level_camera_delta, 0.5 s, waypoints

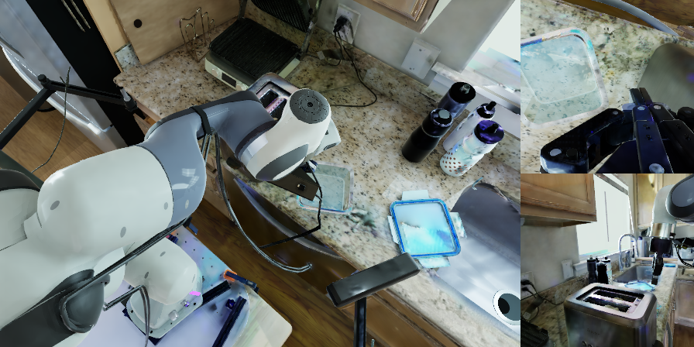R 71 780 404, -2 99 16, -90 -9 42, 0. Camera 984, -1 90 45, 100 1 0

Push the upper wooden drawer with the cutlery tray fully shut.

R594566481510481503501
